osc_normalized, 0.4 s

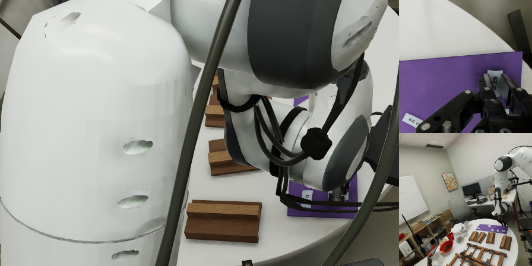R 335 -308 29, 0 0 -100, -92 40 0, 18. Camera -84 -175 853, 61 10 -79, -15 -96 -23

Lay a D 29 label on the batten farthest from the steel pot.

[0.098, 0.642, 0.096, 0.054, 0.148, 0.045, 0.84]
